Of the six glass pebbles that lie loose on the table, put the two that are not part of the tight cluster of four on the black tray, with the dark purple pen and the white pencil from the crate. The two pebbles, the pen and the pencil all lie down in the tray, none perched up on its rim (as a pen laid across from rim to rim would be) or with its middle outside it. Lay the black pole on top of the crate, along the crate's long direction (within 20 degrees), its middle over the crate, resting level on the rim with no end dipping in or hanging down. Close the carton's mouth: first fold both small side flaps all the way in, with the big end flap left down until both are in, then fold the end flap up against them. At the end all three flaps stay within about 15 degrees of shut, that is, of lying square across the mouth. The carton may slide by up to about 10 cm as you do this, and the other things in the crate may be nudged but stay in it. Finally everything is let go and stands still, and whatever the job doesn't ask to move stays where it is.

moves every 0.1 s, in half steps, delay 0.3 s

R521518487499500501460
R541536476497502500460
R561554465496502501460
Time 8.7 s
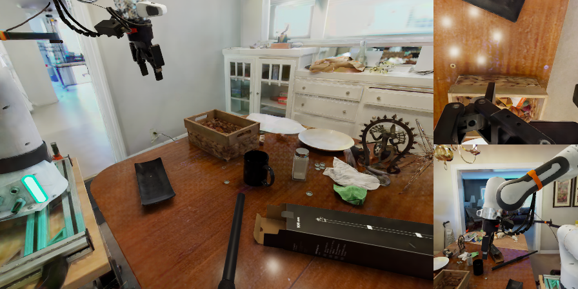C527 R444532429504599514431492572087e351431350

R575564456494500500460
R579568455493500501470
R582566455493500501480
R564544470494498500490
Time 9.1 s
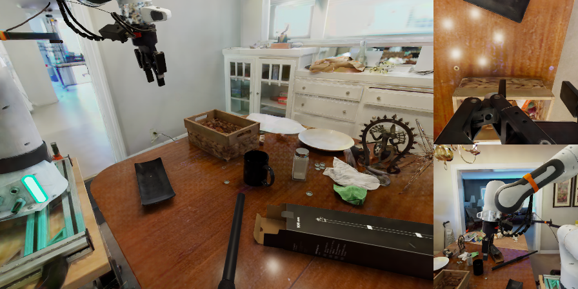C527 R449537426503599513433492574055e355430353

R568540472494498500500
R572542470494498497500
R579548463493498499500
R585556458493498499500
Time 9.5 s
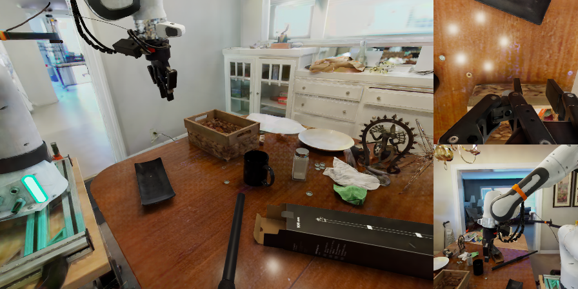C527 R457546420502599511434493575034e364428359

R588560458492498500500
R591562458493500501500
R589564459493500501500
R589564459494500500500
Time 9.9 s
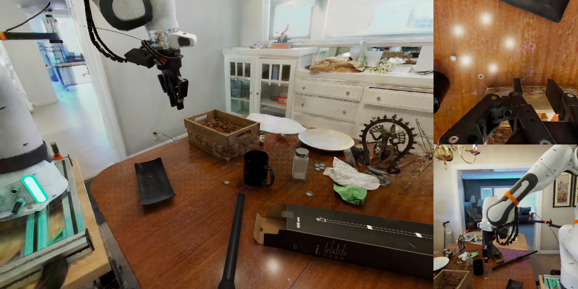C527 R466553415502600509434495575034e373427365

R589564462494500500500
R568546475
R566546476
R569548476497500500500
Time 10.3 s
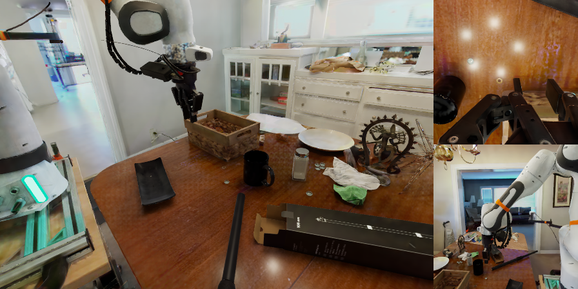C527 R476563408501600505435497576034e385429372

R576556469
R579568466497500500500
R576578466
R574584469497500500500
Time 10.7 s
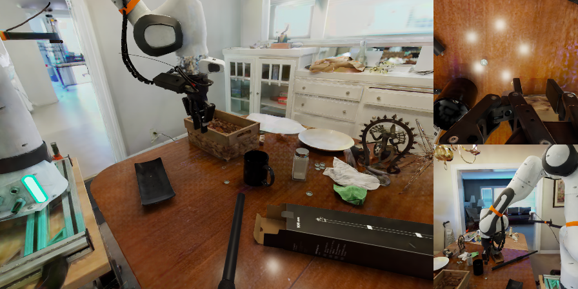C527 R484570404501600503436498577034e395432377

R568590475
R559592480497500500500
R554590486
R544570493
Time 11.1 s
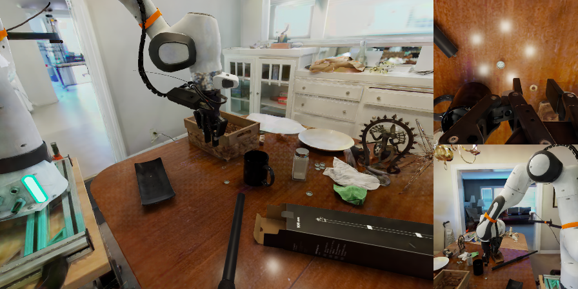C527 R492581398500600501437499577034e406438383

R535560499
R528550503
R524544504
R521538504
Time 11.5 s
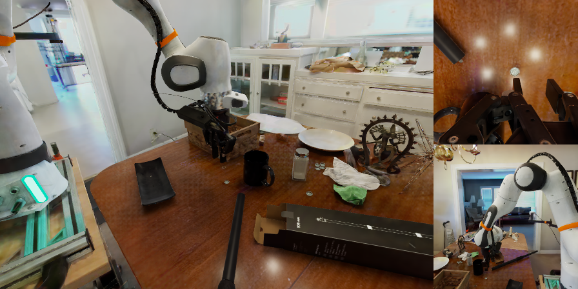C527 R496593396499600499437500578034e415444387

R520532503
R518526501
R518522501
R518520501
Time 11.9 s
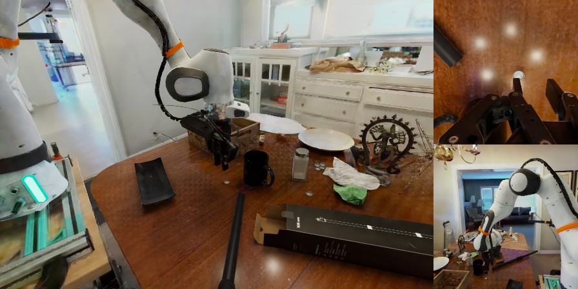C527 R497599396499600499437500577034e420448388

R518520501
R517520503
R517514503
R517510503
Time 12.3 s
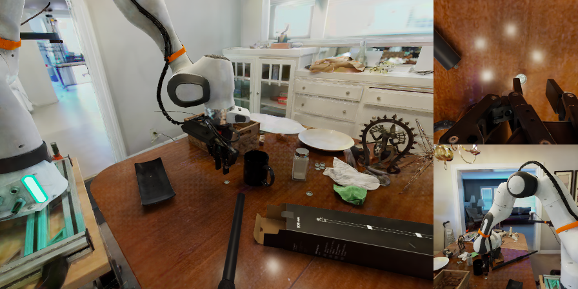C527 R497602396499600499437500577034e422450389

R517504503
R516500504
R516500504
R514500503
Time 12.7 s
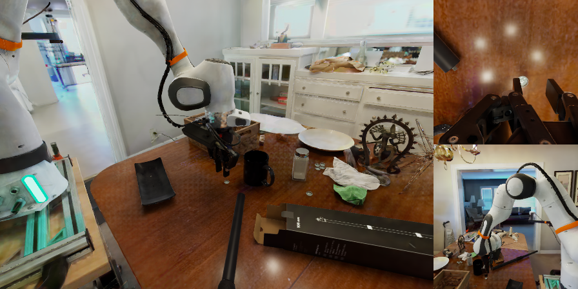C527 R498604396499600499437500577034e423451389

R511500503
R508502500
hold
hold
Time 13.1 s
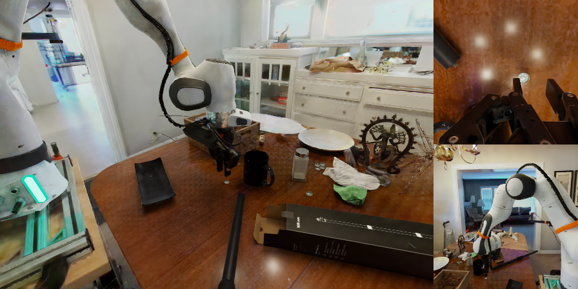C527 R499604396500600500436500577034e424452389

hold
hold
hold
hold
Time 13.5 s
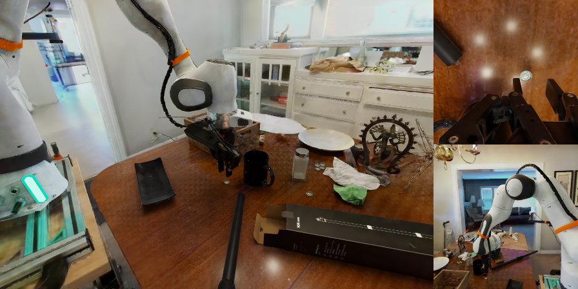C527 R500604396500600500436500577034e424452389

R499504499
R499510499
R500512497
R500516497
R503518497
R503516497
R504518499
R504518499
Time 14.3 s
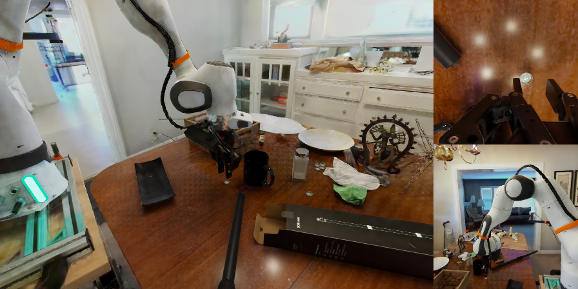C527 R500606396500600500436500577034e425453389

R504516499
R501516499
R501518499
R501516499
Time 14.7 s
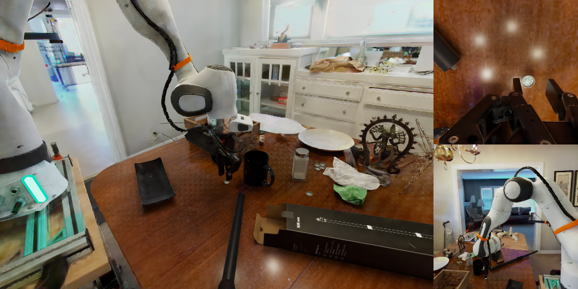C527 R500609396500600500436500577034e427455389

R503518500
R503518500
R503516500
R503516500
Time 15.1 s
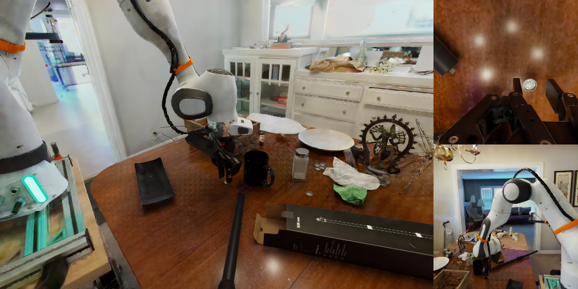C527 R500611395500600500436500577034e428456389

R503518500
R503516500
R503516500
R501518499
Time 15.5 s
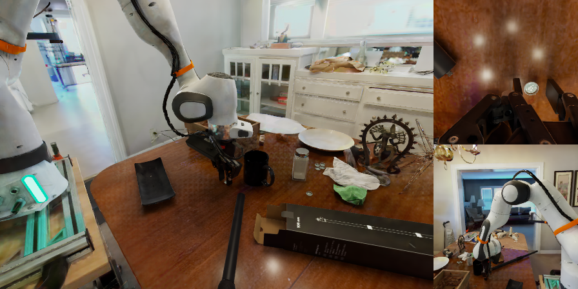C527 R500613395500600500436500577034e429458390

R501520499
R500500500
hold
hold
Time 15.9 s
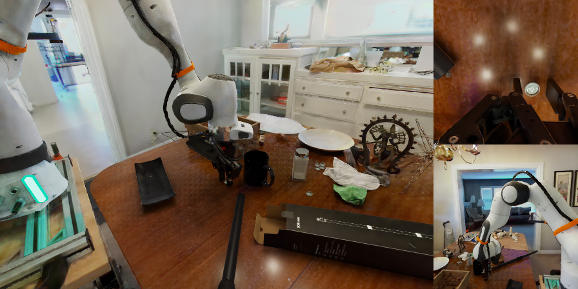C527 R500614396500600500437500577034e430458389

hold
R500500500500500500466
R500500500500500500466
R499502501500500500469
R497502500500500500479
R494502500500500500485
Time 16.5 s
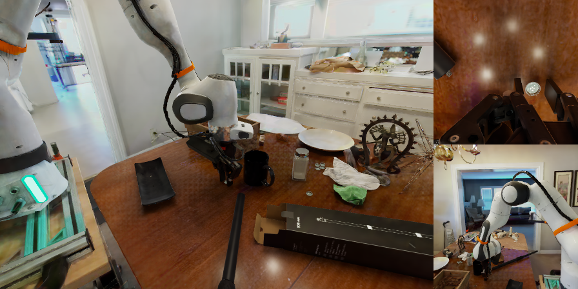C527 R501614395501600500437500577021e430458389

R494502500500500500485
R496502501500500500485
R494502500
R494502500
R494502500
R493456499
R490410499
R470370493499496501490
R448340487500492503490
R442366487499494504490
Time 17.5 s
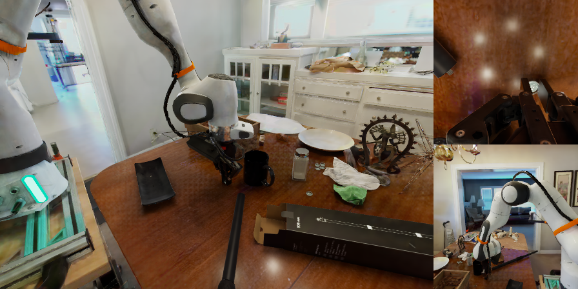C527 R501612396502600501437500577016e428456389

R422394482499492504490
R405422476499490504490
R391438470497486506490
R412452474497488506490
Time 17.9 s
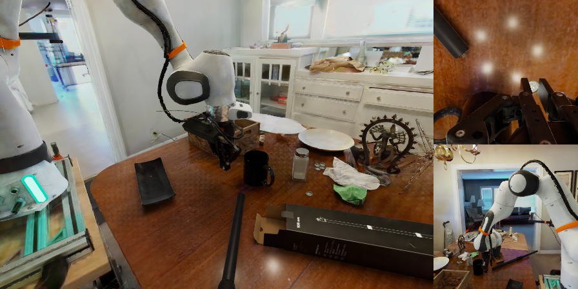C527 R498595395503600501433501574016e419447386

R411458476497486503490
R407466474499484501490
R398472472500482500490
R419474476499486499490
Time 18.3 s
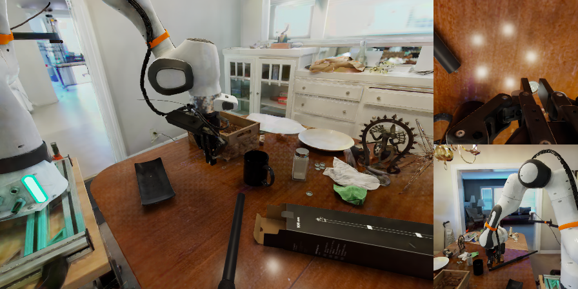C527 R487590392500600501429500571016e410439382

R417474476500486497490
R414476476500484497490
R402478473500482497490
R422478479500486497490
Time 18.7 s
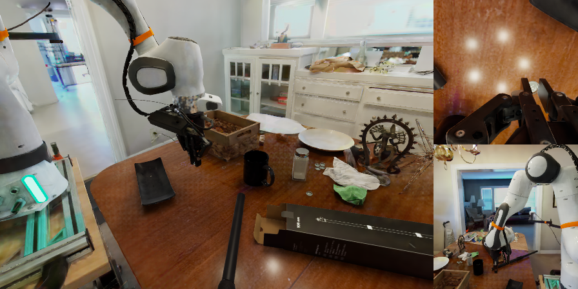C527 R475590389499600500424499565016e403436379

R419486479500486497490
R417492479500484497490
R407500477500482497490
R428498482501486499490
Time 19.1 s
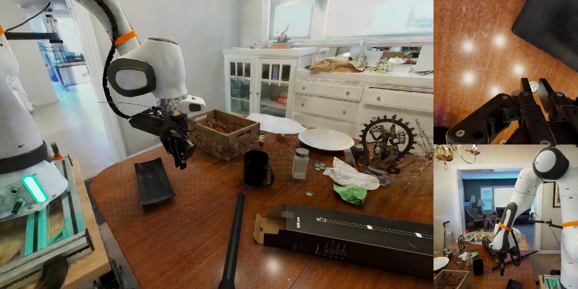C527 R463590386499600500420499560016e398433376

R434514484503488497490
R441530486503488497490
R442542487503488497490
R453540490499490499490
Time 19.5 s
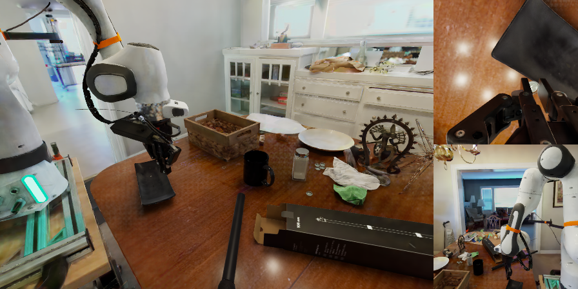C527 R452593383499600499415499553016e395432376

R472546491499492499490
R487546493
R496546493
R503544494
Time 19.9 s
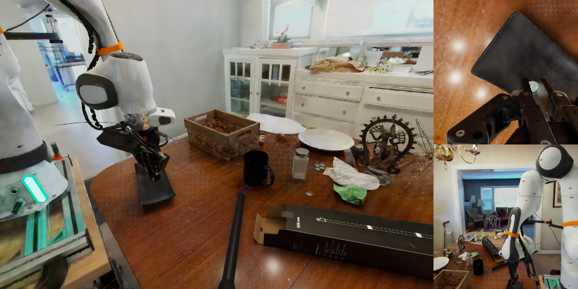C527 R444598382500600500413500549016e399433378

R508538497
R510532499
R511528500
R511524500
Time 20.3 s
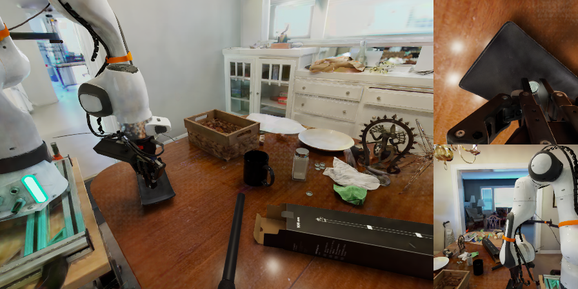C527 R442604381500600500412500548016e407437378

R510522501
R510522501
R510516501
R511510500
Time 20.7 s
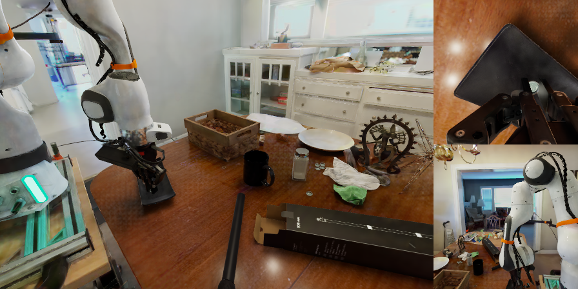C527 R441608381500600500412500548016e413441376

R514504500
R514500500
R514498500
R511498500
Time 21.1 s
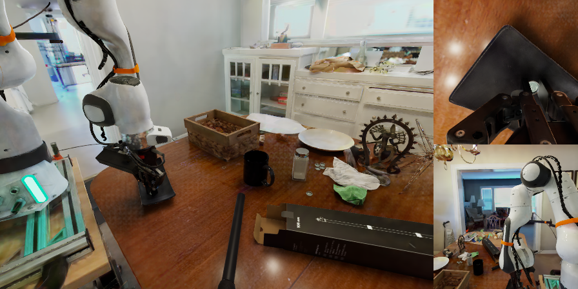C527 R441610381499600500412500548016e417443375

R510498499
R507498499
R504500499
hold
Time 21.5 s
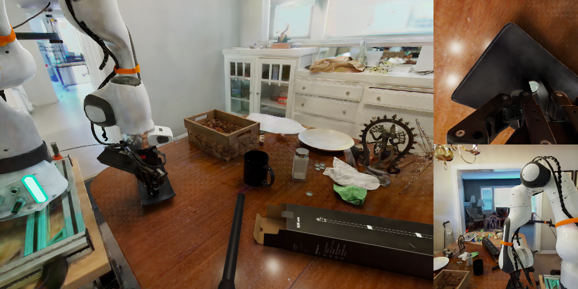C527 R442610381500600500413500549016e417443375

hold
hold
hold
R507456499499500501519
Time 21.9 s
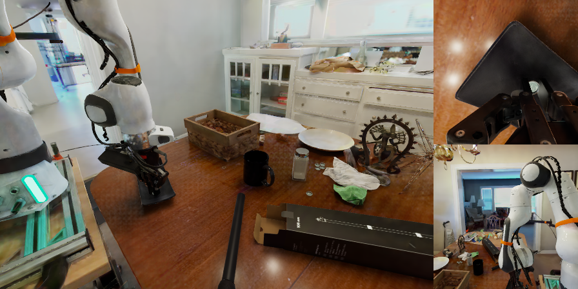C527 R443610381500600500412500548016e417443375

R516412499499500501519
R549384504501498501519e339418517
R579362520504498499510e335416481
R589376527507500499500e370436469
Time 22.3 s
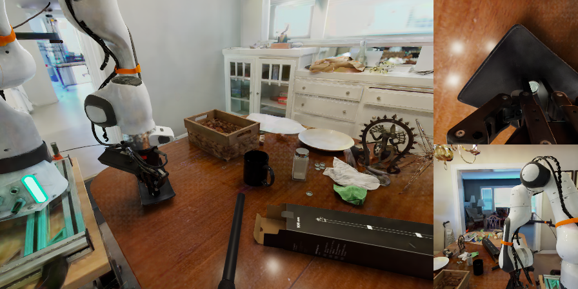C527 R444609378500600498412501547025e413441376

R592398521507504501500e414458467
R592428513506504503500
R558460513504506504500
R557482511503504506500
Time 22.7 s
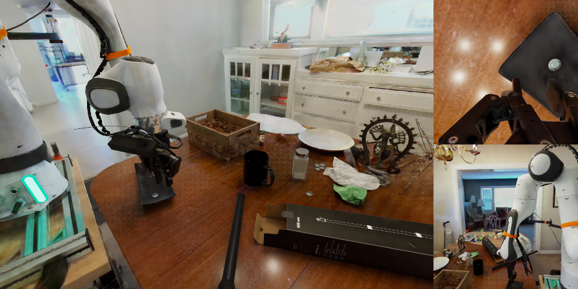C527 R458595378502600498410503544035e402434378

R561494510501500507500
R578498507500500506500
R562502506500500506500
R568504503500500506500
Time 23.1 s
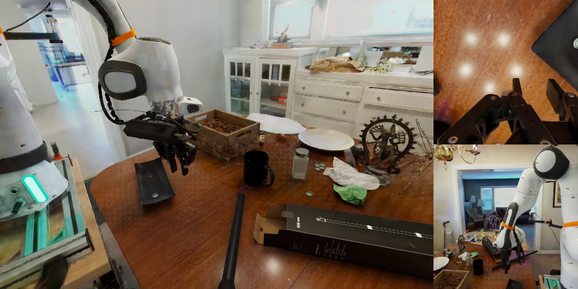C527 R468589379503600500411503545035e399433376

R574504503501498507500
R586500504501498507500
R568500506503498506500
R571502509503498506500
